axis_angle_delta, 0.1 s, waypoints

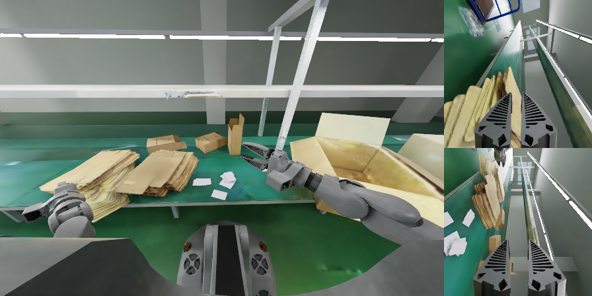R 224 -73 325, 71 70 0, 0 0 100, 52. L 190 770 144, 57 80 -19, 23 7 97, 26. Base. Head 0 30. Camera -236 26 609, 86 0 -51, 0 -100 0

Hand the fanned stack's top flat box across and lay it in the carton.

right position: 0.0 0.0 0.0; rotation: 0.50 -0.08 -0.86 0.4; gripper: 5.2
left position: -0.4 0.3 -1.0; rotation: -0.03 -0.90 0.43 6.9; gripper: 2.6
base: 0.0 0.0 0.1
